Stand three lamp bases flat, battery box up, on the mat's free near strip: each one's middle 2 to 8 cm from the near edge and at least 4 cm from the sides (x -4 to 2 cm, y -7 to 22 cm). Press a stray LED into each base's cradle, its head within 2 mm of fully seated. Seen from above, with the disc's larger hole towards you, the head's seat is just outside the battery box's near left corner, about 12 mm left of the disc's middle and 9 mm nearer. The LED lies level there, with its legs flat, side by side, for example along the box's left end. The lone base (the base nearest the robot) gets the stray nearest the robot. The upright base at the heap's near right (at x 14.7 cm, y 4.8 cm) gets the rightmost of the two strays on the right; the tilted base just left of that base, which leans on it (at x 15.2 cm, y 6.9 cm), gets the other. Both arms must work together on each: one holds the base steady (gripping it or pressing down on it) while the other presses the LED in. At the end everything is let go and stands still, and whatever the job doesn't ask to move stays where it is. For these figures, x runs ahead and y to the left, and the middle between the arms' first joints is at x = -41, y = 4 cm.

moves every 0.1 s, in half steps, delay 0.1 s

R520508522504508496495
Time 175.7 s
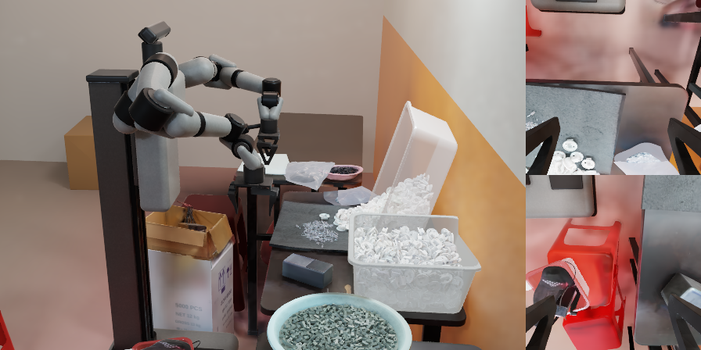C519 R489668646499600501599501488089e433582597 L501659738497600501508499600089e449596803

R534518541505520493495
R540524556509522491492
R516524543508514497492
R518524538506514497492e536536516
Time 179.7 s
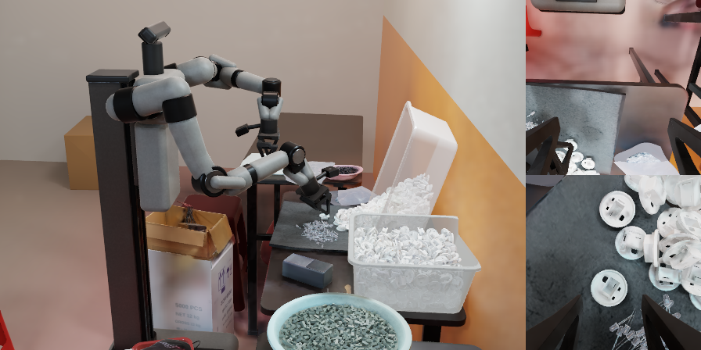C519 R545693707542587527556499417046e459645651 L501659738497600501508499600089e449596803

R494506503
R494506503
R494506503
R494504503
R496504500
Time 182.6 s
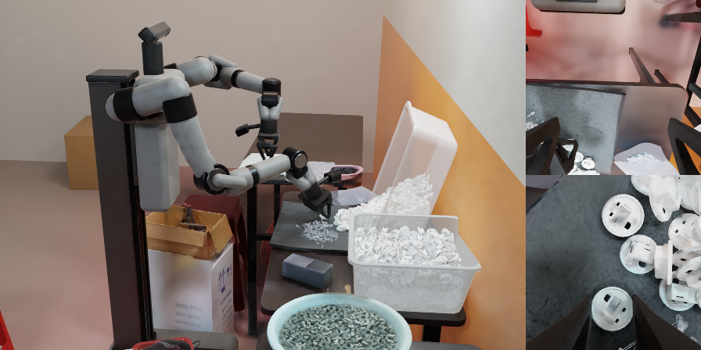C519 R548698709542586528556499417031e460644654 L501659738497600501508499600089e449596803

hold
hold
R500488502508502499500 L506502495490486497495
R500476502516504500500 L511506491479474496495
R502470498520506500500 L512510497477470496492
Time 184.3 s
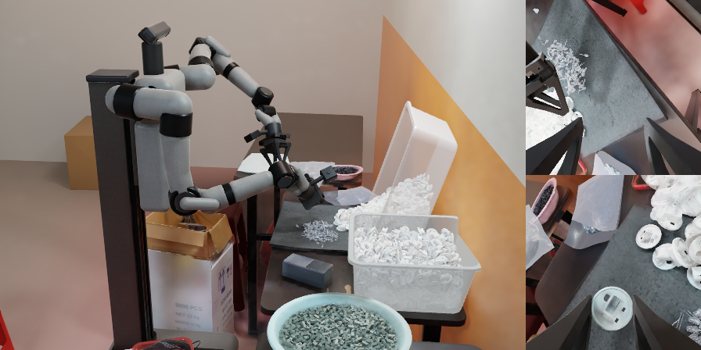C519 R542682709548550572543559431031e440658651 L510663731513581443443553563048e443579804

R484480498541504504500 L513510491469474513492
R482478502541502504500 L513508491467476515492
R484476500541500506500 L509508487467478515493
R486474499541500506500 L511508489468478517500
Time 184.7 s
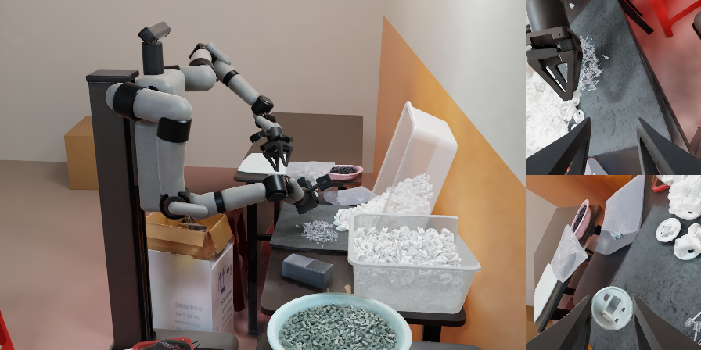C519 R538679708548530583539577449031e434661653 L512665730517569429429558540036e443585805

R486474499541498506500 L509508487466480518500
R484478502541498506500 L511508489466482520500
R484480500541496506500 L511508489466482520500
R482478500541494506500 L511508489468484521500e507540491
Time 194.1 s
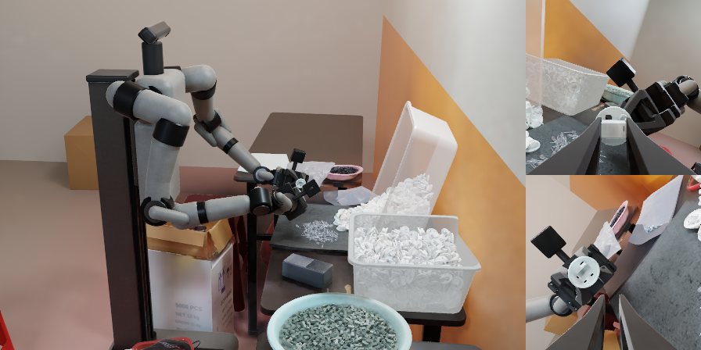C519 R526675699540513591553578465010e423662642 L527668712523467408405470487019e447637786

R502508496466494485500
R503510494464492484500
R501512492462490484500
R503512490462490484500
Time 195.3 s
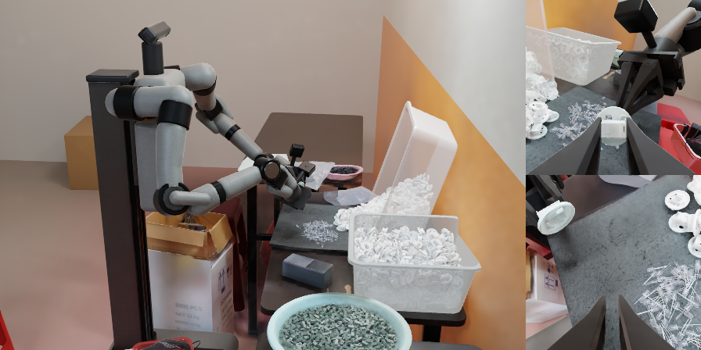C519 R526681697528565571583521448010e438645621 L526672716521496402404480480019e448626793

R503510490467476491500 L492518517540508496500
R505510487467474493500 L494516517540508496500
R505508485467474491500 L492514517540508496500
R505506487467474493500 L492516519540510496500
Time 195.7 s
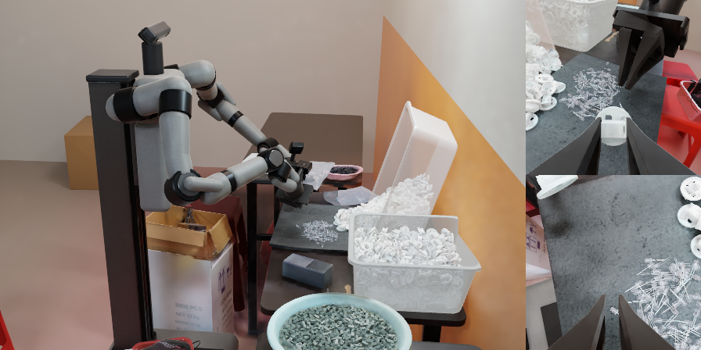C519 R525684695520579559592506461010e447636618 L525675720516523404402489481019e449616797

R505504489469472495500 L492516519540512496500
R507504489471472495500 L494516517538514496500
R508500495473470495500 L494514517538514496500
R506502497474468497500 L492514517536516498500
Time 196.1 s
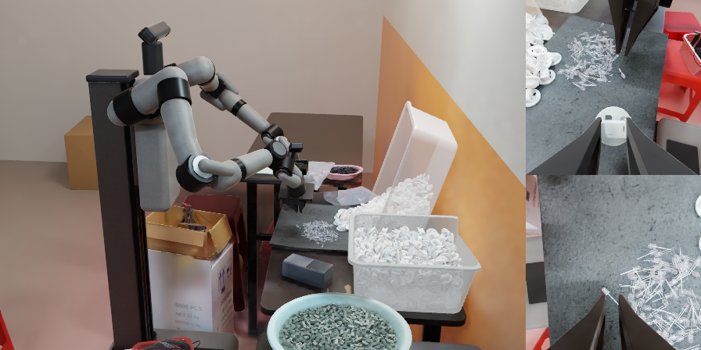C519 R525687693512589543598497480010e455625617 L524679724509548413401497488019e451608799

R506502495474468499500 L490514517536518498500
R506502495474468501500 L490514517536518500500
R506502497474468501500 L488514515534520502500
R504502500476468502500 L489514513534520502500
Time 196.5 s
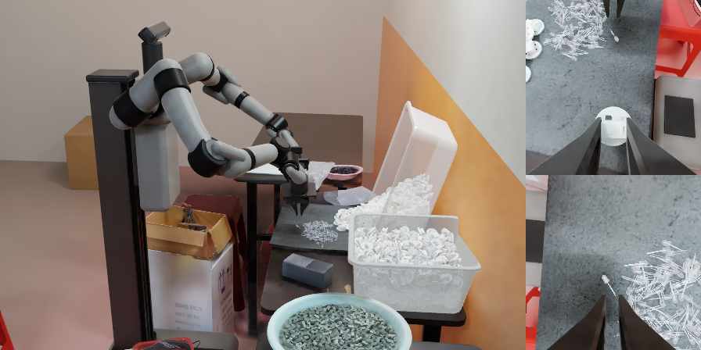C519 R525689691503596527600496503010e462617620 L523682729500569428400499499019e453603799

R504502500478468504500 L491512509530520503500
R504500500486478503500 L492506499518514502500
R504500500488482503500 L494506503516512502500
R500504498486480505500 L489512507521516504500
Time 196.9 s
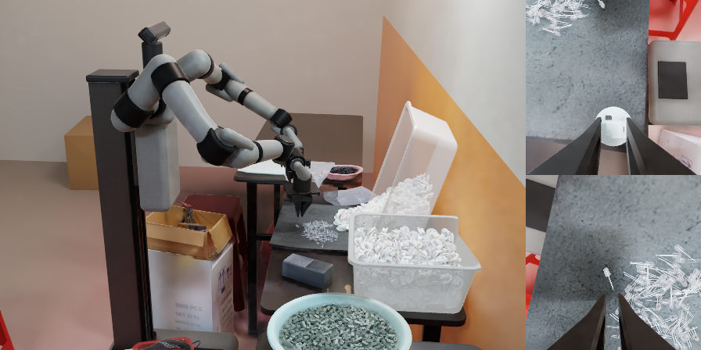C519 R525690690496599514598501522010e467611625 L523684732492582443401497510019e455601798

R500506500485478506500 L490510505521516504500
R502504502485476506500 L494506499510508503500
R502506500485474508500 L496502496
R500506500489478507500 L494504499
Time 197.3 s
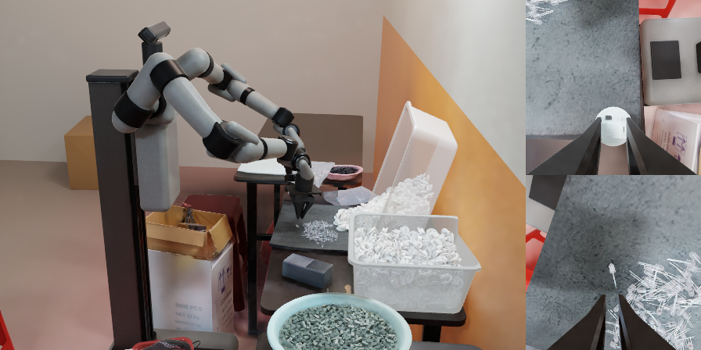C519 R525691690490599502593509536010e470608629 L522685733487587452402495517019e457601796

R500506502492486503500 L494506499
R500508502494492503500 L494506499
R498510500496492502500 L494506499
R498510500496492502500 L496502498
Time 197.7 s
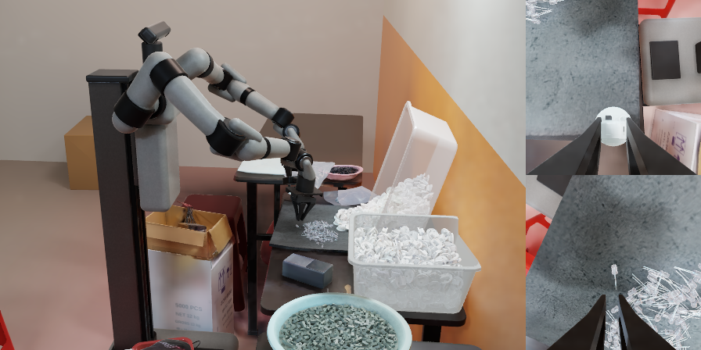C519 R525693689487599496589514543010e472607633 L522686733487587453402494517019e457601796

R498510500496492502500
R498510500496494502500
R498510500496494502500
R496512502496496502500e507492513
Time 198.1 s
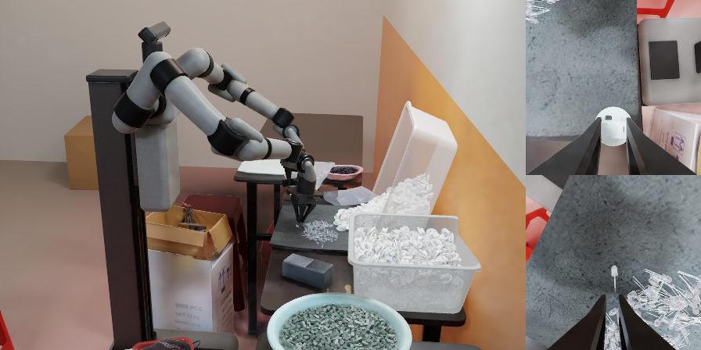C519 R525694689486599493587516546010e473608634 L521686733486587453402494517019e457601796

R496512502e505492512
R501508506
R505504506
R503504506
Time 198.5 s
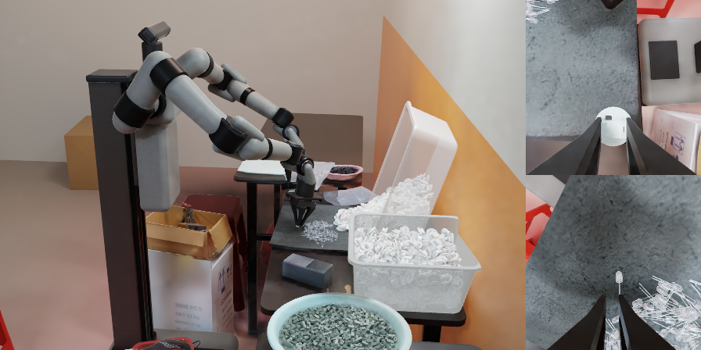C519 R524697688484598491586518547010e474607636 L521686733486587453402494517019e457601796

R503502506
R503502506
R502502504
R502502504
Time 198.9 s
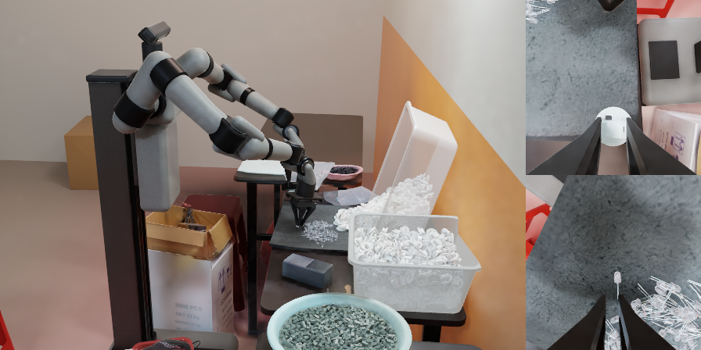C519 R525697689484598491586518547010e474607636 L521686733486587453402494517019e457601796

hold
hold
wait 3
R500506502
R498512504
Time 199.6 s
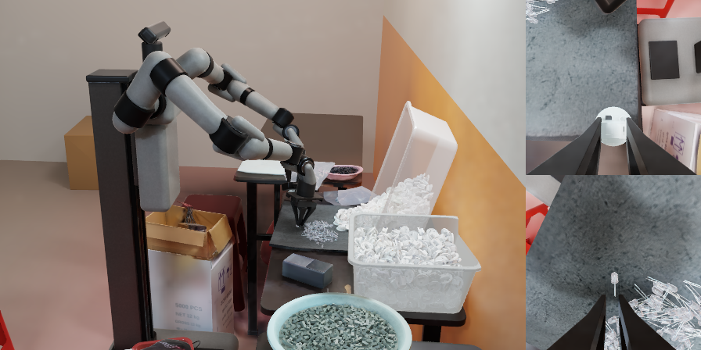C519 R525697689485598491586517548010e474607636 L521686733486587453402494517019e457601796

R498510504
R496510502
R498512500
R500510500
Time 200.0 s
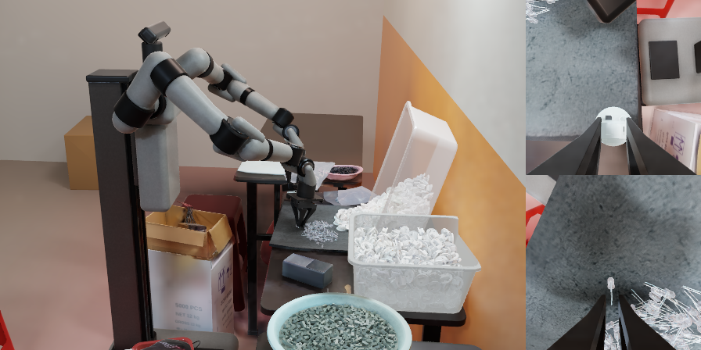C519 R525698690485599491586517547010e474608637 L521686733486587453402494517019e457601796

R496510498
R494510497
R496508496
R496506498500500500495
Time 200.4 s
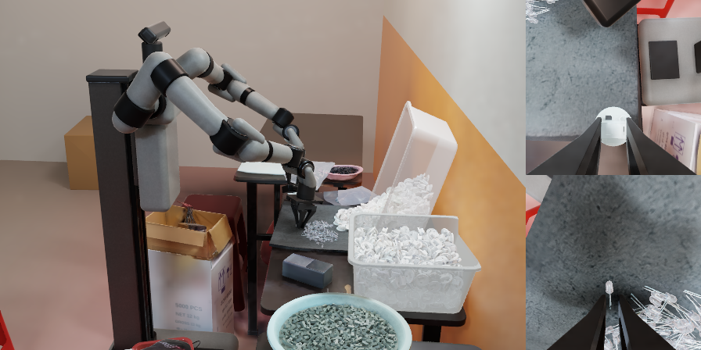C519 R525699690485599492586517547010e474609637 L521686733486587453402494517019e457601796

R496506500500498500495
R494506499500498502496
R494504499
R496504496
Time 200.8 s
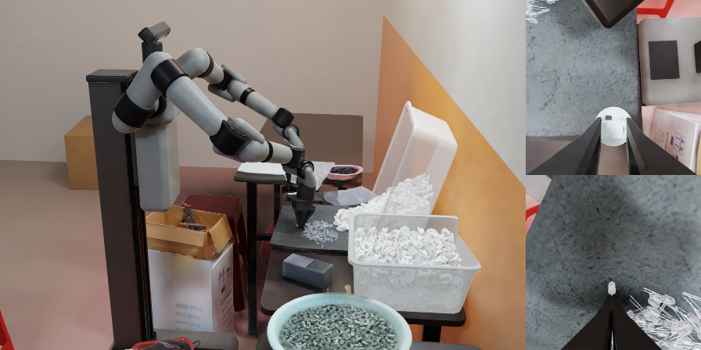C519 R525699690486599492586516548000e474609637 L521686733486587453402494517019e457601796

R496504498
R496504498500500502506
R496504498
R496504498
R496504498
R498502498
R498502498
R496504498
R498502498
R498502498
R498502498
R498502498
R498502498
R498502498
R498490498499502494500
R498478498501504490500
R502468500502504484500
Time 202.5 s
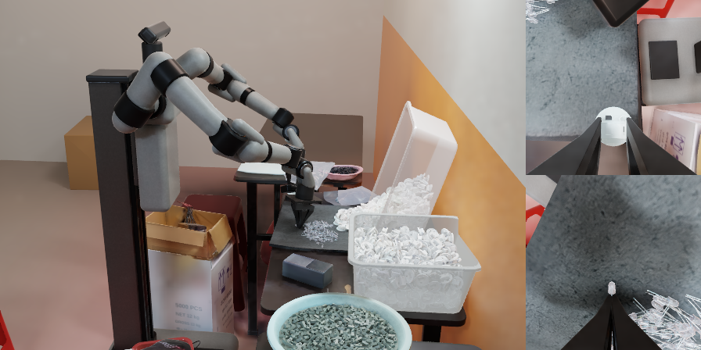C519 R524699690486599492586516549000e473609636 L521686733486587453402494517019e457601796

R510466503503508472500
R511466507506510461500
R503474510506510459500 L499504490
R505480506506510459500 L498508478
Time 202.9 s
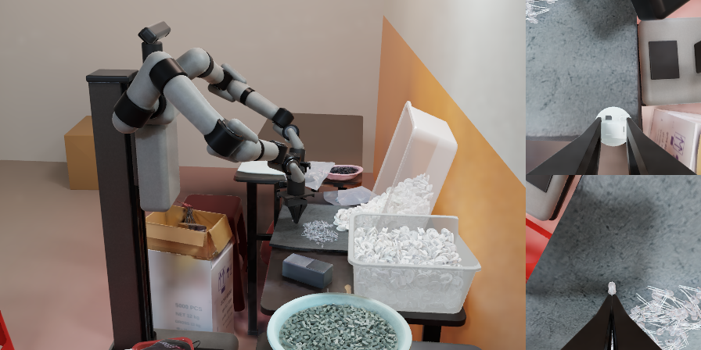C519 R522696692504600497590498544000e470608630 L521686733486587453402493517019e457601796

R505484508508510459500 L497510470
R499488512510510461500 L497508468
R495490511510510461500 L499508470
R497488510510510461500 L499508468
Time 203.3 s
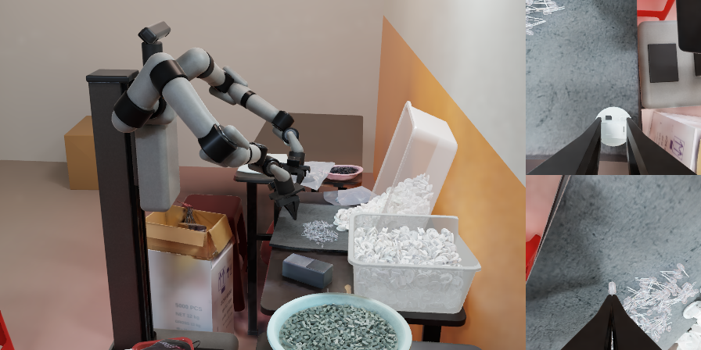C519 R521694694532595501588470537000e467611626 L520688728485587453402493517019e459604795

R497486512512508461500 L499508468
R497486512512508461500 L499508468
R495488511512508461500 L501508470
R493488511512508463500 L499508468
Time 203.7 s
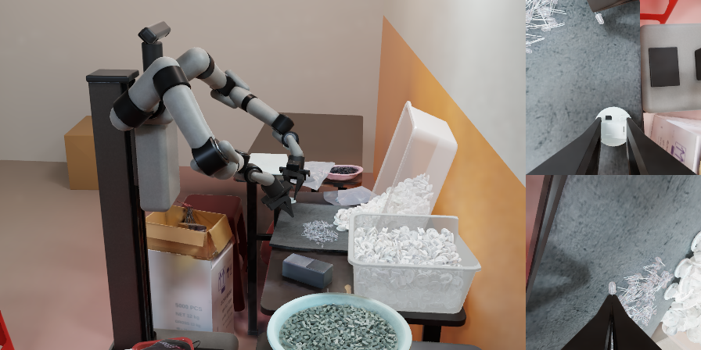C519 R520692696556582506578444528000e462619625 L520689723485587453402493517019e460606793

R493488511514508462500 L499510468
R493488513516508460500 L499510468
R493490511516508462500 L499508470
R495488509514508462500 L497510472
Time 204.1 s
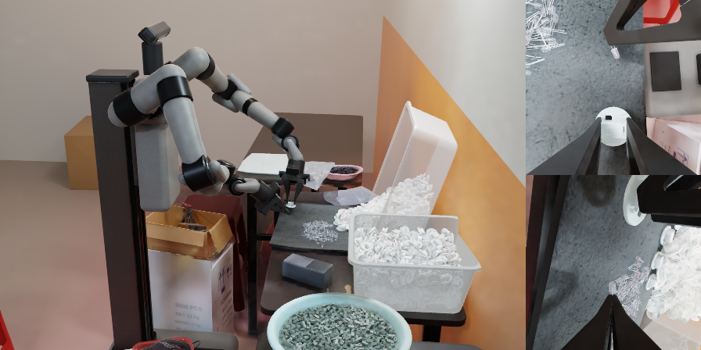C519 R517691700576564511562423518000e454631625 L520691716485587453402493517019e462609791

R499488506514508462500 L497512474
R495492509515506466500 L500514476
R495496513511504473500 L500518484
R499498514508504479500 L501524494
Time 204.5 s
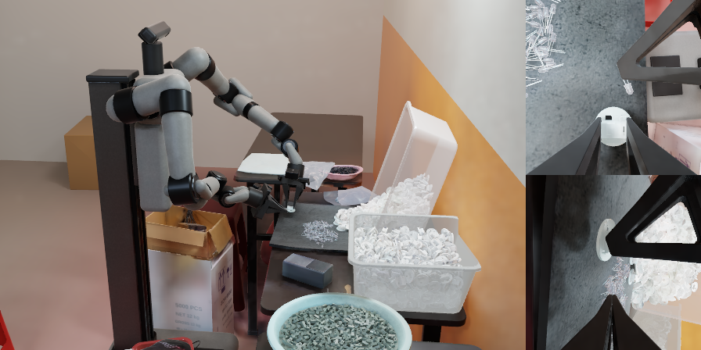C519 R515690702589543513542410507000e444642627 L519692711485587453402493518019e463612788

R507496511505502485500 L500520500
R512490515505500489500e476524517 L500516500
R515490512501502492500e478522516 L502514500
R507502511 L502514500
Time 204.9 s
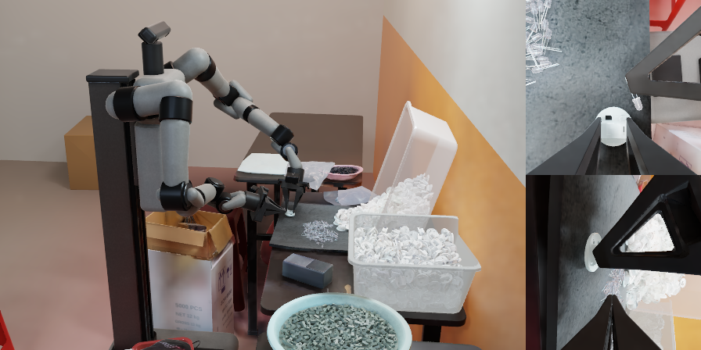C519 R515691704593534513534406504000e439647630 L519696711485587453402493517020e464614787

R505502514 L502510500500500498514
R511496511 L502506500500500498510
R513492505 L502504500500500498505
R510490501e492506503
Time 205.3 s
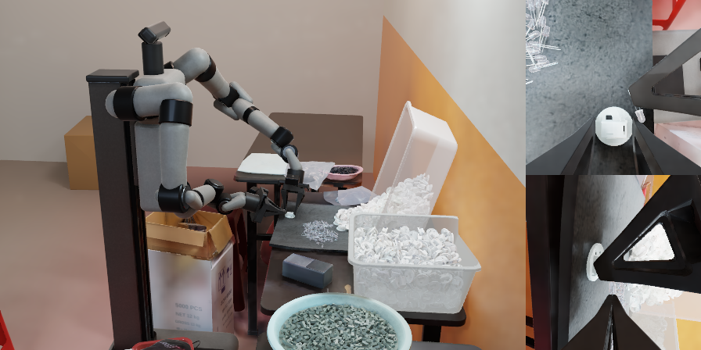C519 R515693706593535513535406504000e437650633 L519697711486587453402493517030e464615787

R510488499e492504501
R508490499 L500498500
R510488499 L500494498498500500500
R512488499 L500490500496500500500
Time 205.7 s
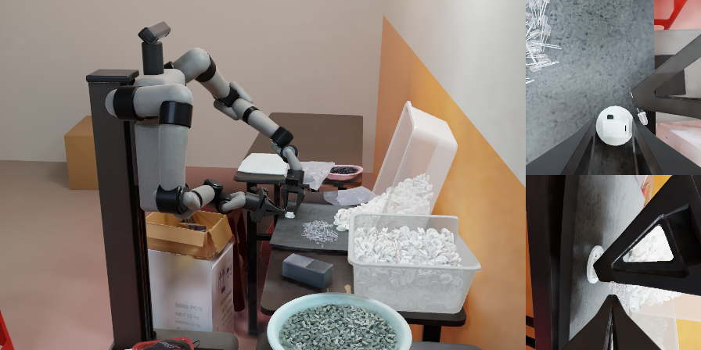C519 R515693706593535512535406504000e436651634 L519697711486587453402494517030e464615787

R508492499 L500486500
R506494499 L500484498494500501500
R506496497e488506499 L500482496494502501500
R506500495e486506499 L500486496
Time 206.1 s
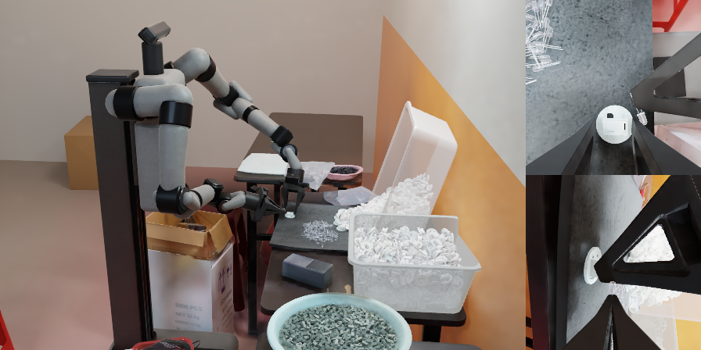C519 R515692707593534513534406504000e436651634 L519696711487586452402494517029e463614788

R504500496 L498488496483504506495
L496492498467506511495
L498494502463506512492
L501500508465506512492
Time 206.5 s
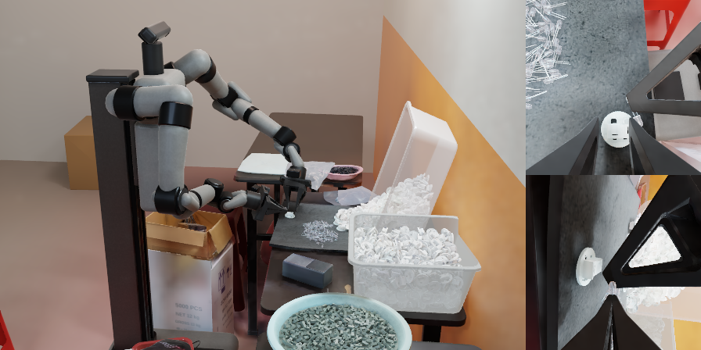C519 R516692707593534513534406503000e435651634 L520693710482577439403494522023e462616788

L503498508471504509492
L504496504477502506492
L502494500486502503493
L506496501496500500495
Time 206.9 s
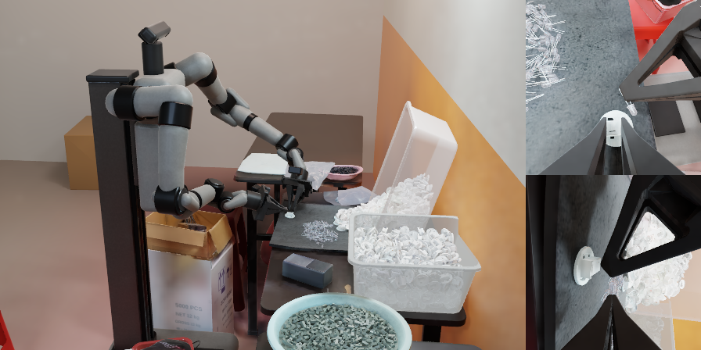C519 R516691706593533512533406503000e435651634 L520694712476564427404493526010e460621788

L506494501498500500495
L506494501498498500495
L506494503
L504496504
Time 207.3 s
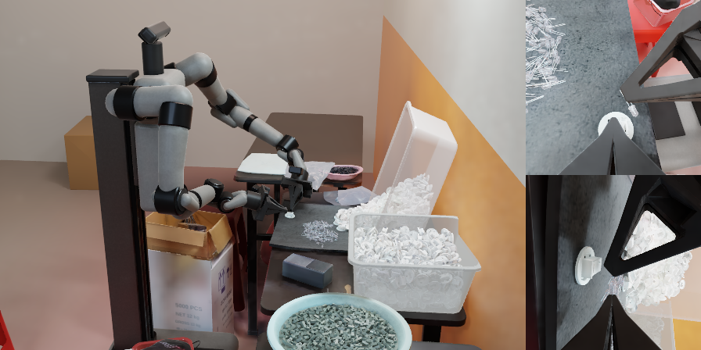C519 R516691706593534512533406504000e434651634 L520693711475562426404493526000e460622787

L504496502
L502498500500500498506
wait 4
R498498502 L500500496
R496496504 L497500492
R496496504 L497500490
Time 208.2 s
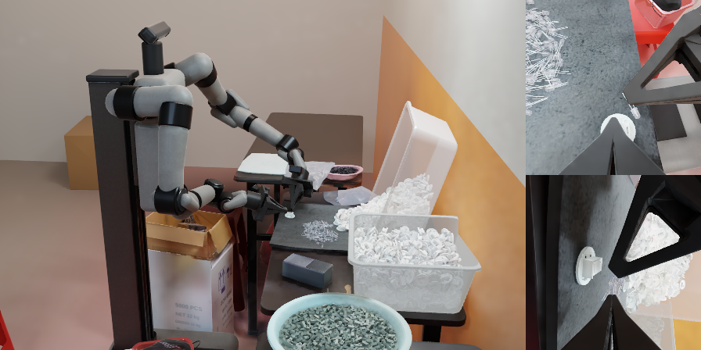C519 R516692706593534512533406504000e434651634 L520693711476562425404494526000e460622787

R497498506 L495502494
R498500502 L498506498
R498502502 L498510500
R498504500 L498514502
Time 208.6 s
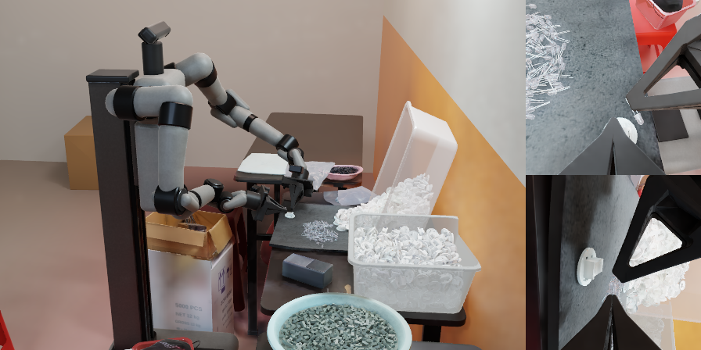C519 R516692707593534513534406504000e434651634 L520692710477562425404495526000e460622787

R500506500 L496516502
R502504502 L496514500
R502502502e486508503 L498512500
R500498504e486508503 L498512502
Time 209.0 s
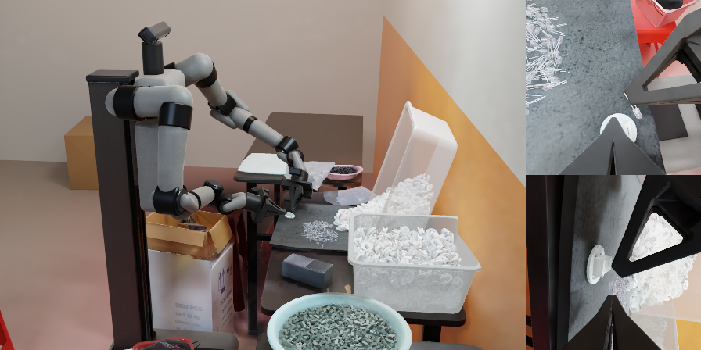C519 R516693706593534512534406505000e434652634 L520695711476562425403494525000e460623787

R498504504 L496510502
R498502504 L494510505
R500502502 L495512507
L494512505
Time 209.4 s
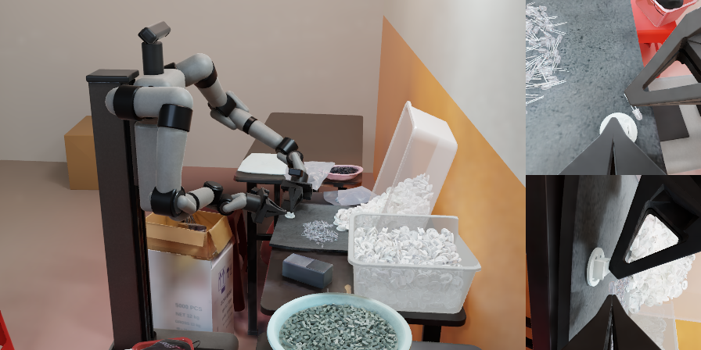C519 R516694706593534512534406504000e432653635 L520695710477562425404495526000e460623787

L494510505
R498500504 L494510505
R498500504 L494510505
R498500504 L494510503
L496510504
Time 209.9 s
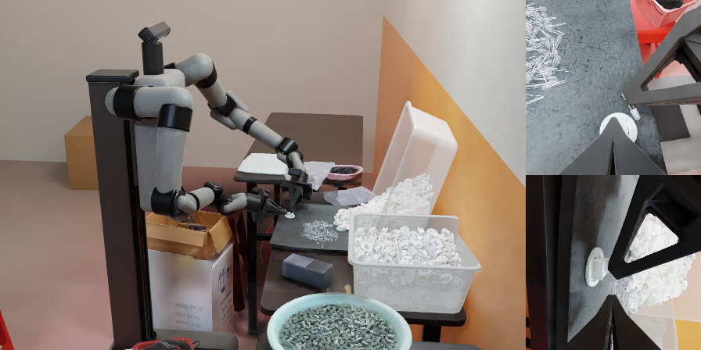C519 R516694706593534512533406504000e432653635 L520695711477562425404495526000e460623787

L496508504
L496508504
L496508504
L496508504
L496508504
L496506502
L496508504
L496506502
L496506502
L496508502
L496506502
R498500502 L496506502
R496500504 L496506502
R498504502 L496506502
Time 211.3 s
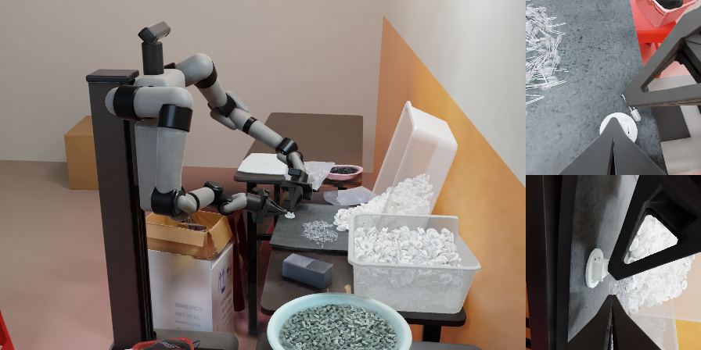C519 R516694707593534512533406504000e432653635 L520695711477562425404495526000e460623787

R500508502 L496506502
R500510498 L496506502
R498512498 L496506502
R498514498 L496506502
